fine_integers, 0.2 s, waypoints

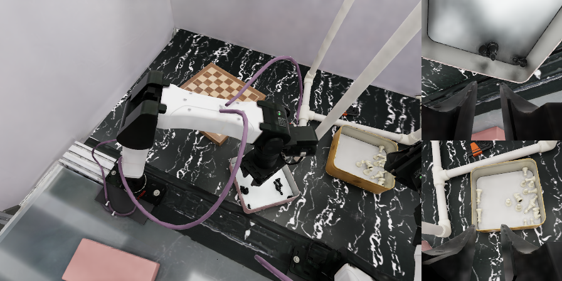R 269 -321 236, 90 -1 -43, -8 -98 -16, 30. L 135 -25 106, 10 -8 -99, -49 -87 2, 27. Camera -120 -10 712, 45 20 -87, 42 -91 1
26867,-32106,23628,-25672,2426,-16293,2954,13542,-2462,10562,29830,-7823,1866,2698

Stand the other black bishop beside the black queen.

26875,-32094,23657,-25659,2427,-16304,2930,13340,-2689,9179,30032,-7704,2016,2704
